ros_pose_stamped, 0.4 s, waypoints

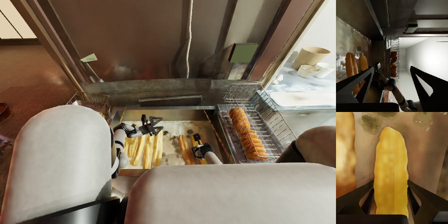R 441 -160 29, 45 -11 -89, 22 -95 22, 68. L 521 110 247, 41 -91 0, -1 0 100, 88. Base. Camera 63 63 841, 68 0 -73, -1 -100 -2
right_pose: {position: {x: 0.4406, y: -0.1600, z: 0.0288}, orientation: {x: 0.962, y: 0.132, z: 0.222, w: 0.085}}
right_gripper: {position: 0.0683}
left_pose: {position: {x: 0.5213, y: 0.1097, z: 0.2466}, orientation: {x: 0.691, y: 0.147, z: 0.151, w: 0.691}}
left_gripper: {position: 0.0884}
base: {forward: 0.0000, left: 0.0000, turn_left: 0.000}

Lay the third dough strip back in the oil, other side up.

right_pose: {position: {x: 0.4411, y: -0.1609, z: 0.0260}, orientation: {x: 0.962, y: 0.130, z: 0.222, w: 0.086}}
right_gripper: {position: 0.0835}
left_pose: {position: {x: 0.5213, y: 0.1097, z: 0.2466}, orientation: {x: 0.692, y: 0.147, z: 0.150, w: 0.691}}
left_gripper: {position: 0.0900}
